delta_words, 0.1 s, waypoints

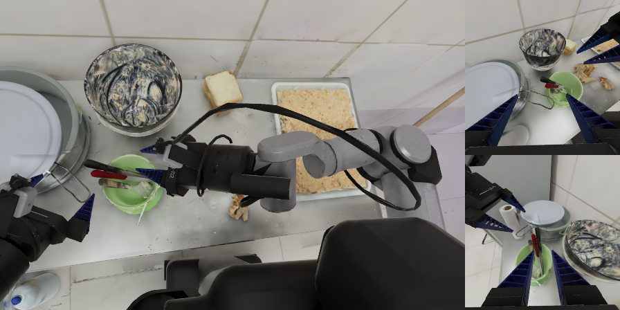R -61 614 136, -88 45 14, 16 0 99, 38. L -202 623 77, 29 59 76, 94 -1 -34, 103. Camera 860, 20 95 24, 98 -21 0

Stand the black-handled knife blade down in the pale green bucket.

done
